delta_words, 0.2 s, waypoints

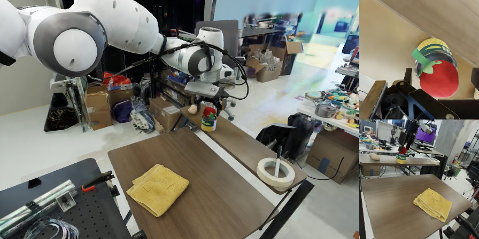R 123 439 777, 6 99 14, -90 -1 43, 81. Camera 649, 0 52 85, 100 0 0

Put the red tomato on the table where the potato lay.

R right 4 down 3 away 4 tipaway 1 tipright 1 close 40
